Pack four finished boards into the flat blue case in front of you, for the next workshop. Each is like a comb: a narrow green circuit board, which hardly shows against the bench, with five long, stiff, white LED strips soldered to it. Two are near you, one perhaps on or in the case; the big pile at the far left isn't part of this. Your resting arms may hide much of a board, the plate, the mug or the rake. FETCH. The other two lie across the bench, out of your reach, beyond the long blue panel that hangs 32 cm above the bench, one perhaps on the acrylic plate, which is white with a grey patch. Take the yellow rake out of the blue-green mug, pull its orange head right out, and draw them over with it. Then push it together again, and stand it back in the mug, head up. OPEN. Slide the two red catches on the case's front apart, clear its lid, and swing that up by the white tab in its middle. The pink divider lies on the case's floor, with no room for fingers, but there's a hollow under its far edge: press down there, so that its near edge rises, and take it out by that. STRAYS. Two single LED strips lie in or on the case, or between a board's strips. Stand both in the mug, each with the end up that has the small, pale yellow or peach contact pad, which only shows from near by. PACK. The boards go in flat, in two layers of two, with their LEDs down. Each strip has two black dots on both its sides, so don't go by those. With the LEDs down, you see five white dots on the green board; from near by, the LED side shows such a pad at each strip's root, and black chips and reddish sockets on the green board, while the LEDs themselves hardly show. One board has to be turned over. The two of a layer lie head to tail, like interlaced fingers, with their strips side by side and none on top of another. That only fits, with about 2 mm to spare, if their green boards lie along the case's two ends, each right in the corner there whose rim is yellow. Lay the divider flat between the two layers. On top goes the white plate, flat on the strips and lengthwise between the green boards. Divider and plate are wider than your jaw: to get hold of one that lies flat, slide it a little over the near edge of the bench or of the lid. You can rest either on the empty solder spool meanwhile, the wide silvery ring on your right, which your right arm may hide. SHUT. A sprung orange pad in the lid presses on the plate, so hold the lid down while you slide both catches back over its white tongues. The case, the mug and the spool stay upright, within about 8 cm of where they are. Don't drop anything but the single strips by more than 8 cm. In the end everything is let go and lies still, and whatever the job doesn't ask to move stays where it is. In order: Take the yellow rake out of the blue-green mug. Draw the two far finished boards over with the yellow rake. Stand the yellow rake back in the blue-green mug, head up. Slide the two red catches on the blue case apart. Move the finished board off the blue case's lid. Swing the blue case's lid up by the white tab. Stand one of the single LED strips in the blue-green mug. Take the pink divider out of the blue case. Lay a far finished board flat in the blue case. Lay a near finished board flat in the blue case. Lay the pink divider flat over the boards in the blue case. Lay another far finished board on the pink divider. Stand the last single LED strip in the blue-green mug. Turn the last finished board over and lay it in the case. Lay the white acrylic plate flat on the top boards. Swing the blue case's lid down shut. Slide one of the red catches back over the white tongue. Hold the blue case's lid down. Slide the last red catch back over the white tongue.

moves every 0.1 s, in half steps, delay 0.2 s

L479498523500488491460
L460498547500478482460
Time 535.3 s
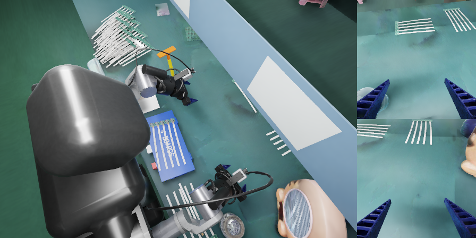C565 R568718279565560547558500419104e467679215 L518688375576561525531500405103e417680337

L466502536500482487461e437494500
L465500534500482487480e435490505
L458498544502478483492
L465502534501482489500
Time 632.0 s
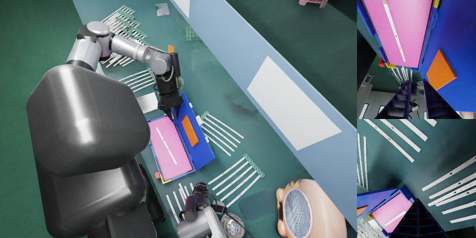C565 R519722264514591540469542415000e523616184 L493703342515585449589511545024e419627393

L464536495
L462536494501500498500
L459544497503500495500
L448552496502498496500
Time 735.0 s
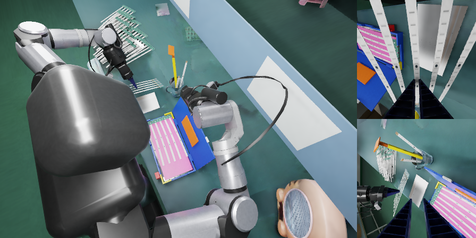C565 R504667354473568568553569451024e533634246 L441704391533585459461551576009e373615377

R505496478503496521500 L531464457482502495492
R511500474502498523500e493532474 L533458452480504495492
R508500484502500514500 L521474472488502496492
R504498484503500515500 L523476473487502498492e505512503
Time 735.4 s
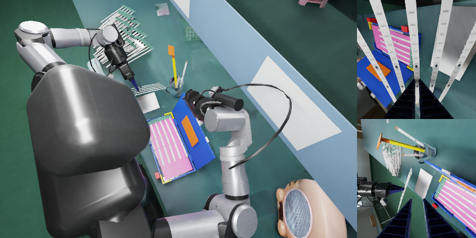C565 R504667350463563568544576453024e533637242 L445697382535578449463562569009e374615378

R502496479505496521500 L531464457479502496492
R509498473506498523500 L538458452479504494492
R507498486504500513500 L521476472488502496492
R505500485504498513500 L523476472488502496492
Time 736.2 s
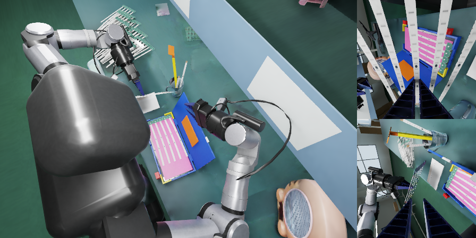C565 R506665342446545571525589462024e529646235 L456684366537561430469579552009e377618380

R501494480513498518500 L533466461482502495492
R507498477512500520500 L538458452478504495492
R504500484507500513500 L523476472487502498492
R505498487510500512500 L523476472488502496492
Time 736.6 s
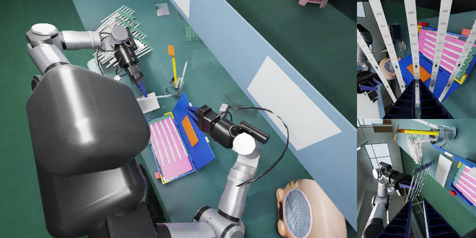C565 R507664339440533573514594470024e526651232 L462678358537550422472586542009e380620382

R503494481515500514500 L533466461482502495492
R506498476516500517500 L540460453479502494492
R503498486510500512500 L525476472487502495492
R504500488510502512500 L523476472486502497492
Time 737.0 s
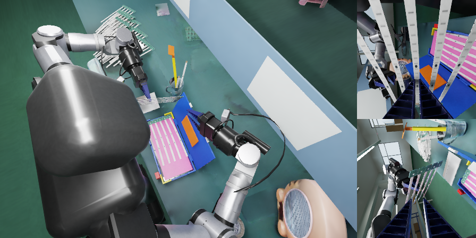C565 R507663335437520575505598479024e523656229 L467671350537539416475592531009e382623383

R503494481516502513500 L535464462481502497492
R505498478515502514500 L537462458480502495492
R505498487511500510500 L525476472488502496492
R503500490509500509500 L520480479490502497492
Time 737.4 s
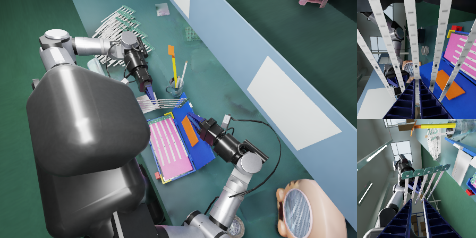C565 R508662331437506577496599489024e519660227 L473665343537526411478596519009e386628384

R503496490510502507500 L523478478490500497492
R501500489508502506500 L522480480490500497492
R500498491508502506500 L515484483492502498492
R501498494506500505500 L514488487494502499492
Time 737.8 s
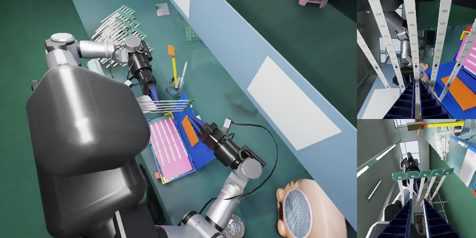C565 R509662329437497578490599496024e516663227 L478660338537518409480597511009e388632384

R501498494504500505500 L512490490496500500492
R502498496 L510490494496500498492
R500500496504500502500 L510492494
R500498496 L510494494496500498492
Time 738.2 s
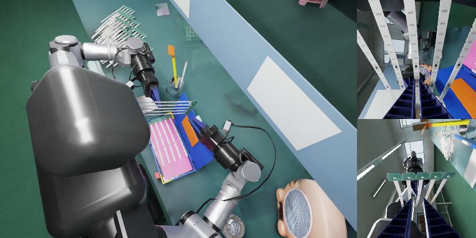C565 R509662328438491578487599501024e514664227 L480658335536513408481598507009e390634384

R500500496503500504500 L508492493
R500498496505500503500 L507492495496500500492
L505494498
hold
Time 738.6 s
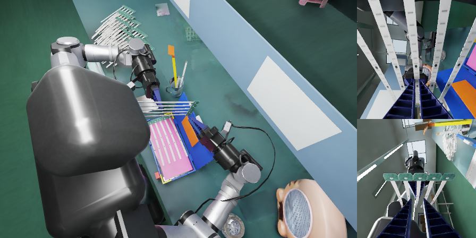C565 R509661327438488578486599503024e514665227 L481657333536510407482598504009e391636384

L503500504
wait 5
R487498516499500502500
R475496528
R471496526499500502500
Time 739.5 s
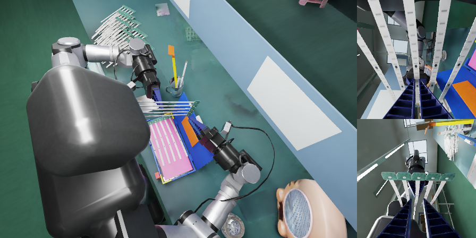C565 R509661328439487578485599504024e513665227 L482656333536510407482598503009e391636384

R478498520
R482498518
R486498515
R487498512
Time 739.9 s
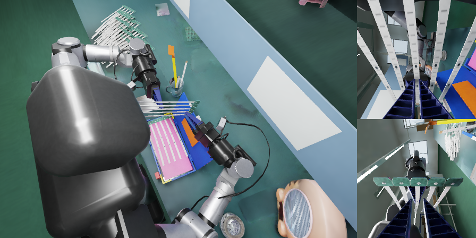C565 R504661332439487578484599504024e511666229 L482656333536510407482598503009e391636384

R490498511
R490498511
R490498511
R490496511
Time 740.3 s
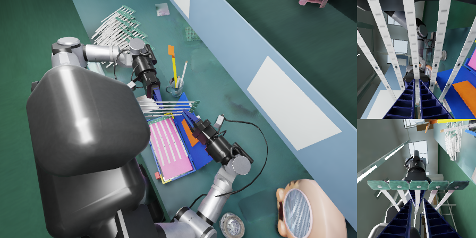C565 R502660335439487578483599504024e511667230 L482656333536510407482598503009e391636384

R493498510
R495498506
hold
hold
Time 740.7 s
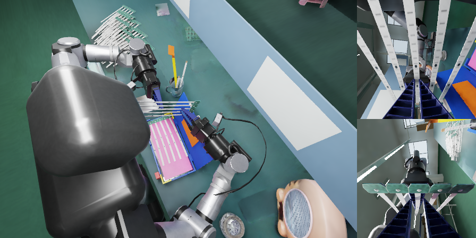C565 R501660336439487578483599504024e510667231 L482656333536510407482598503009e391636384

hold
R497500501500498500476
R500500500500498500476
R500500500500500500488
R500500500500500500491
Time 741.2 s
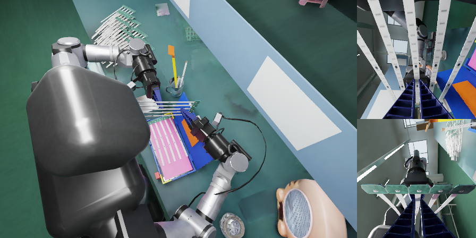C565 R501660337439487578483599504011e510667232 L482656333536510407482598503009e391636384

R500500500500500500491
R500500500500500500491
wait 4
L500502500500500500516
L500502500500500500516
L501500498500500500513
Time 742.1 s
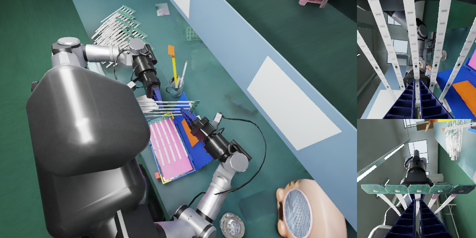C565 R501660337439487578484599504009e511667232 L482656333536510407482598503010e391636384

hold
hold
hold
hold
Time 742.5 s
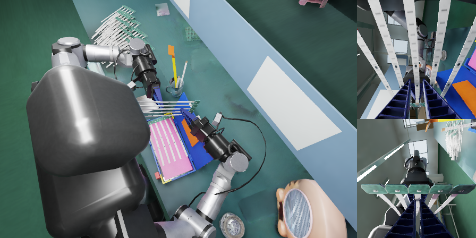C565 R501660337439487578484599504009e511667232 L482656333536510407482598503024e391636385

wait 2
L488498528
L478494556
L478494574
L487496547
R494508490489506504491 L487508547506498501500
R488514480480512508491 L481516560512500504500
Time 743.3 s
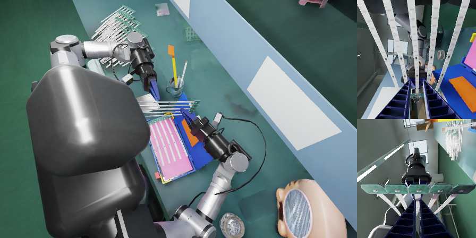C565 R501660337439487578484599504009e510667230 L478655343535510407482598503024e391634385

R484514474481512506491 L483516563512498504500
R478512473480512508491 L490534551520500505500
R475514469476514508491 L494556542529502508500
R480510477484510505491 L497542528521502506500
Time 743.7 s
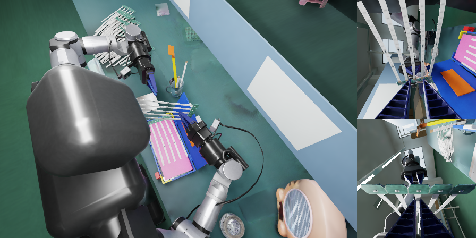C565 R499662333446495584478597492009e507669221 L474659353535518408479597511024e392631387

R480508477484510505491 L498542526521502506500
R479518471477514511491 L494558533529504508500
R481512475483510507491 L498542526521502506500
R482516478483510507491 L498540526521502506500
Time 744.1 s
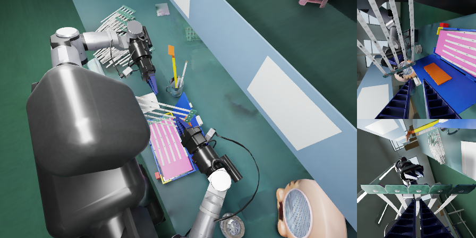C565 R495665328454506589471593479009e504668209 L473670360531537412474592530024e395628388

R484524474478514509491 L496556534529502508500
R484518478483510507491 L497542528521502506500
R488520480483510507491 L494542524520502505500
R492534476478514511491 L494556533528502507500
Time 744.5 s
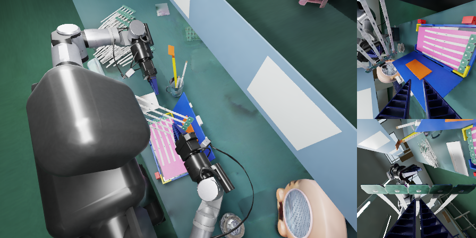C565 R492670324462516591463588469009e502664198 L473680365527554420470583546024e396626390

R490526479484508510491 L495540522521504506500
R492528480482508509491 L497540523521504506500
R497540479477514511491 L495556531529502510500
R494530481484510510491 L495540522521502508500
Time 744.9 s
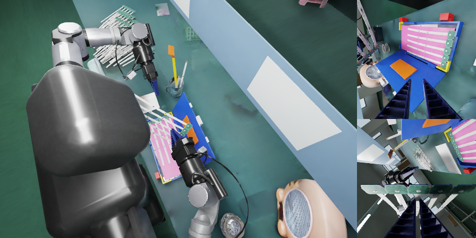C565 R491676319468527591454580460009e502661192 L472690371523568430467573560024e398625390

R494530481484508510491 L495540522520504505500
R499542479477514511491 L497554532528504507500
R497532483482510509491 L496540521521502506500
R496530482484508510491 L496540521521504506500
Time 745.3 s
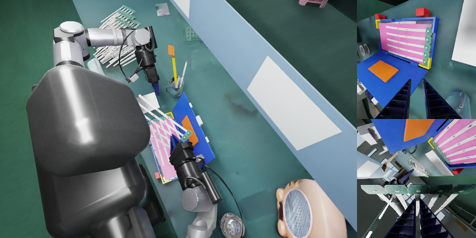C565 R491683316473538588445569454009e502658188 L471701378517581444464558573024e399625391

R500542478478512511491 L493556532529504510500
R497532483482510509491 L497542519520502505500
R497530483482510509491 L497540519520504505500
R497538479478512511491 L495554531527504509500
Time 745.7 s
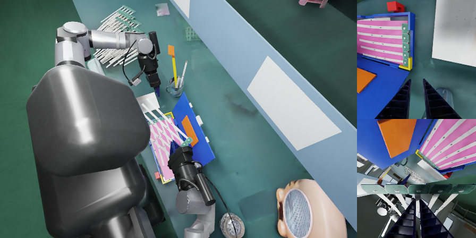C565 R492691312477549584436558449009e501657186 L470711383511591459463542583024e401626391

R497528483484510510491 L499542520520502505500
R498528486484510510491 L496542521520502505500
R499538479478514511491 L495554531529504510500
R499528484484510510491 L497542519521504508500
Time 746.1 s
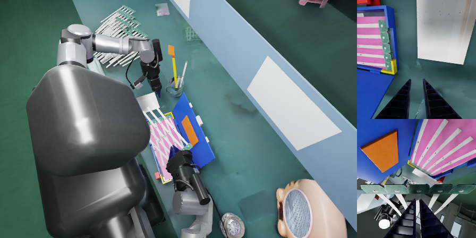C565 R491698308480559578428545448009e499658186 L469720389506597475462525589024e403628391

R498528486484510510491 L497540519520504505500
R501540480476514512491 L493554532528504507500
R499530484482510509491 L495542518519504507500
R499534484482510509491 L500516504505500503500
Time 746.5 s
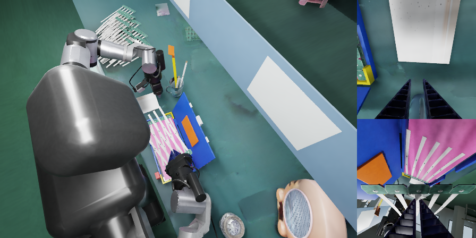C565 R492706304482568571420531449009e497660187 L468731395500600494464506593024e406633390

R500546478475514514491 L500502504
R501550476474514516491
R505544480476514512491
R505532487482510509491
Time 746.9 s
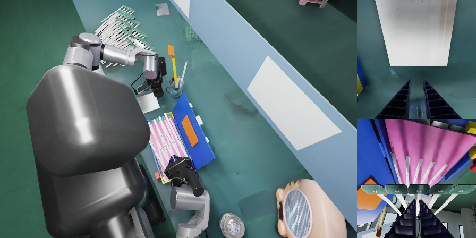C565 R491714300481578560413515453009e496662189 L468734396498600499465500594024e408636390

R501524494490506506491
R503524495494504504491e488512510
R503522495495502502491
R502518496495504502491
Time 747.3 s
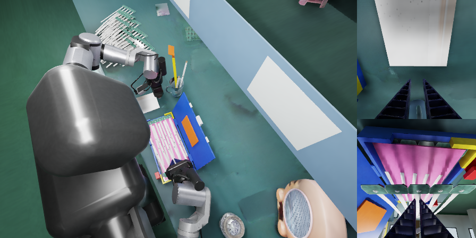C565 R492721297480583552410505457009e496664192 L468734397498600499464500593024e408636390

R502514496496502503491
R499512497498502504491
R503512499496502503491
R501512498
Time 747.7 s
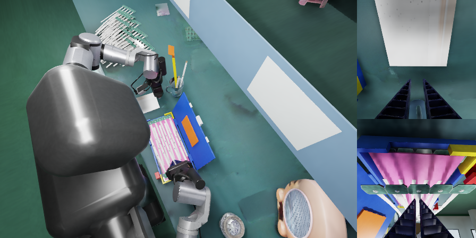C565 R493725296479584550409502459009e495666193 L468734397498600499464500593024e407636390

R501510498497502501491
R499506497
R498504499
hold
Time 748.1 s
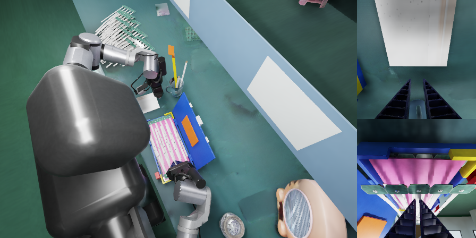C565 R493727296479585548408500460009e495666194 L468734397498600499464500593024e407636390

hold
hold
hold
R497512501 L498524499500500500540
R496522498 L496546498500500500540
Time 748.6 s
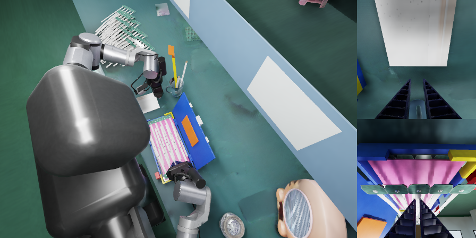C565 R493727296479585548408500460009e495666194 L468734397498600499464500593024e408636389

R495528497499504502491 L493538496501500503540
R496528498 L494516499501500503523
R495528497 L497508501500500500511
R498528495 L497508501
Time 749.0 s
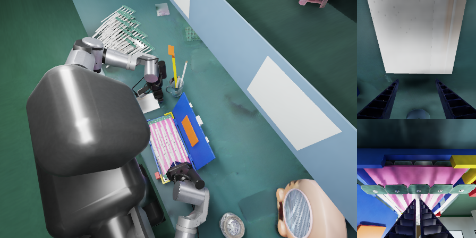C565 R492731296480585549408500461009e493667194 L467741396498600499464500593073e408640388

R496516491 L488506496
R493506487 L481502493
R496506491 L476500490
R499508497 L472500488498502504500
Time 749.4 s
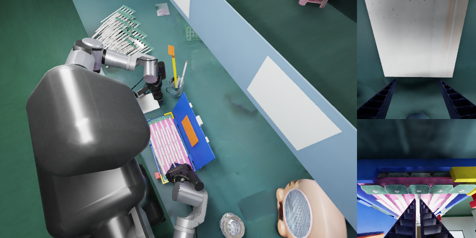C565 R492735295480585549408500462009e491667194 L466742396498600499463500593079e407640388

R501506498 L471500487
L469500486498502504500
L469500486
L475500487500500504500
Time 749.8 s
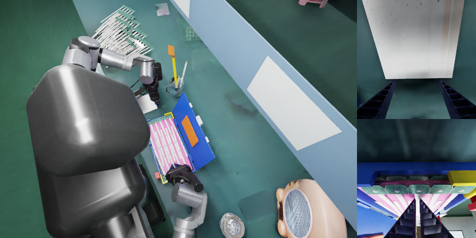C565 R491736294480585549408500462009e491667193 L461741394496600499464500593079e404638388

L479502489
L486502493
L485502495
L483502494
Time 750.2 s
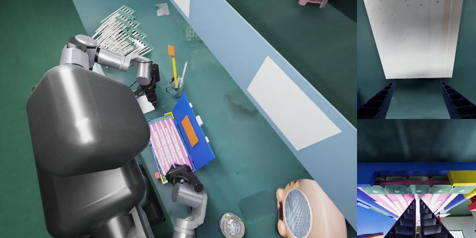C565 R491736294480585549408500462009e491667193 L457741393495600499463499593080e402637388

L484502492
L484500492498502504500
L484500492
L487502495
